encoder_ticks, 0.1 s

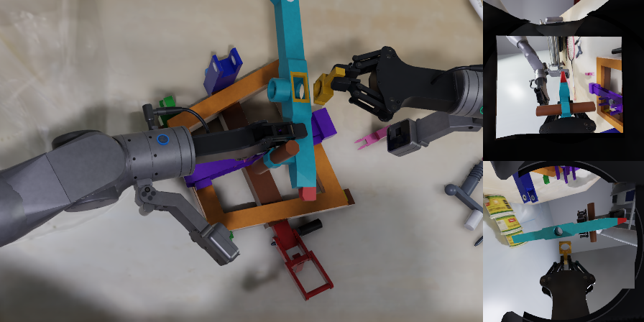R joints 88 53 -114 -92 -85 18 -50, 429 -23 265, 7 100 -4, -98 7 17, 9. L joints -83 64 116 -113 28 -18 19, 375 15 202, 26 -95 -17, -1 18 -98, 22. Camera 178 198 848, 24 -18 -96, 1 -98 18
3046,2655,751,1006,1078,2257,1482,9,1101,2780,3363,758,2367,1845,2262,22

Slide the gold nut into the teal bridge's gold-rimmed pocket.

3042,2625,762,1046,1069,2281,1446,0,1101,2780,3363,758,2367,1845,2262,10
